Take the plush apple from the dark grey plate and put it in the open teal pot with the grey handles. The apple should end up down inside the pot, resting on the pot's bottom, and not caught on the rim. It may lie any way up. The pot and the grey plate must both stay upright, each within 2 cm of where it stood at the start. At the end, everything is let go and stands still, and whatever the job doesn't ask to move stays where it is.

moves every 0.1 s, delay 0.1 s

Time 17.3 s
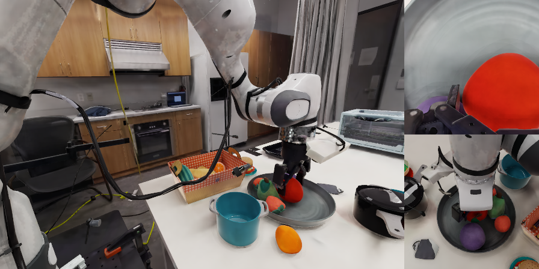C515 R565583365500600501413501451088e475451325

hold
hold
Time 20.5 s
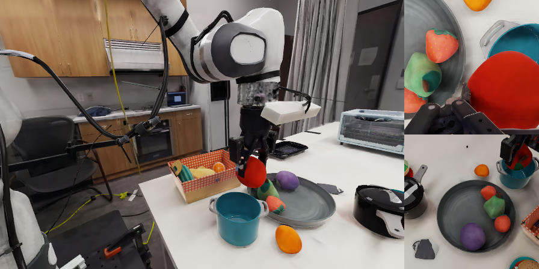C515 R526555346497600500414498449067e437426303

R484503488500502497490
R487503490500502497490
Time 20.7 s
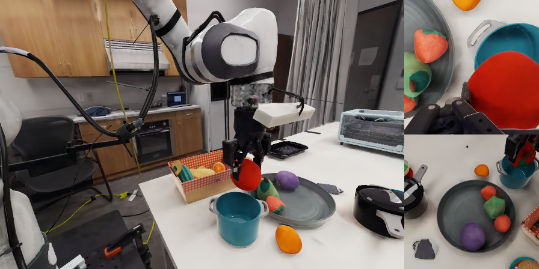C515 R522556344497600500414498449067e434426301

R491502492500502497490
R495501493501502496490
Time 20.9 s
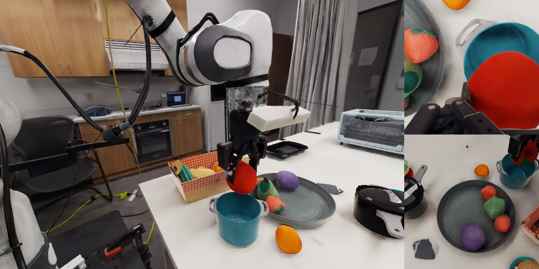C515 R520557343497600500414497449067e433425301

R497500494501503496490
R498499495500503496490
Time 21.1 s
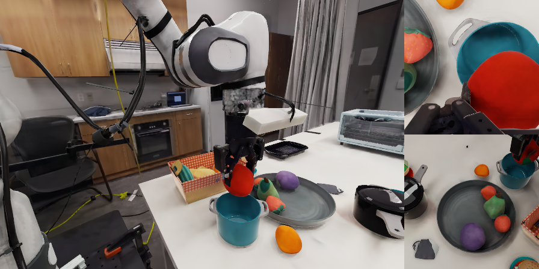C515 R518558342497600500414498449067e432425300

R498499495500502497490
R499499496500502497490
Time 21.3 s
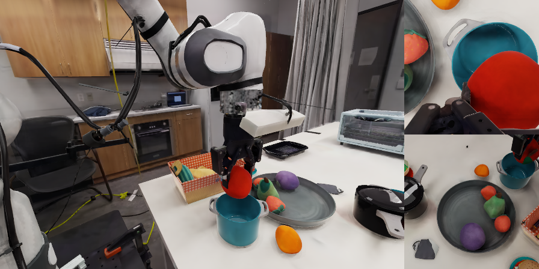C515 R517558341498600500414498450067e431425299

R501498497500502497490
R504497498500502497490
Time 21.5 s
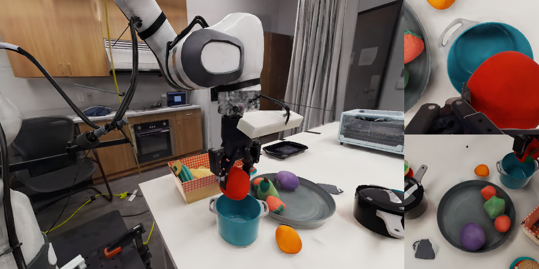C515 R516559341497600500414498450067e430425299

R506497499500502496490
R508496500500502496490
